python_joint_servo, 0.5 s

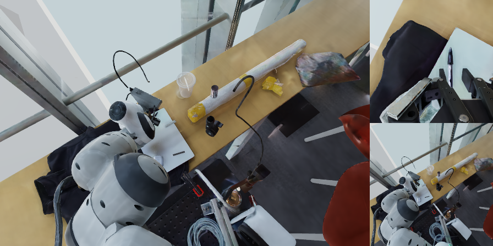R joints 19 69 -29 -91 14 165 -120, 692 -148 35, 18 -38 -91, -90 -45 1, 32. Camera 231 -21 967, 34 -24 -91, -57 -82 0
arm.servo_j([0.336, 1.200, -0.509, -1.583, 0.253, 2.871, -2.102])
arm.gripper.move(0.032)

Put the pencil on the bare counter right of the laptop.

arm.servo_j([0.335, 1.205, -0.509, -1.577, 0.261, 2.877, -2.114])
